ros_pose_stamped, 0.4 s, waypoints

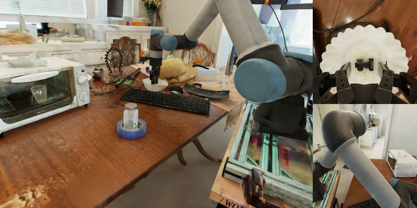R 566 -360 40, 0 0 -100, 0 -100 0, 52. Camera 241 653 388, 26 -87 -42, -95 -31 6
pose: {position: {x: 0.5665, y: -0.3603, z: 0.0405}, orientation: {x: -1.000, y: 0.000, z: 0.002, w: 0.001}}
gripper: {position: 0.0522}

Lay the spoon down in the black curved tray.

pose: {position: {x: 0.5147, y: -0.3429, z: 0.1159}, orientation: {x: -0.999, y: -0.003, z: 0.002, w: 0.045}}
gripper: {position: 0.0320}
